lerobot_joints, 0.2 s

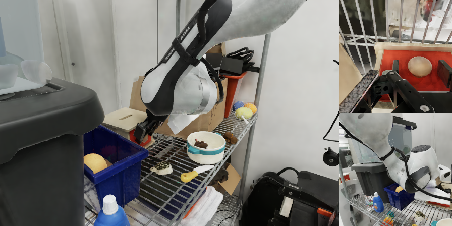R joints -11 61 4 -85 13 175 -31, 796 -121 53, 50 0 -87, -11 99 -7, 60. Camera 351 325 377, 57 -74 -35, -79 -61 2
{"j1.pos": -11.3, "j2.pos": 60.8, "j3.pos": 4.1, "j4.pos": -85.3, "j5.pos": 13.5, "j6.pos": 175.2, "j7.pos": -30.5, "grip.pos": 67}

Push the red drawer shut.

{"j1.pos": -12.5, "j2.pos": 53.9, "j3.pos": 5.3, "j4.pos": -94.2, "j5.pos": 14.0, "j6.pos": 177.3, "j7.pos": -31.7, "grip.pos": 68}
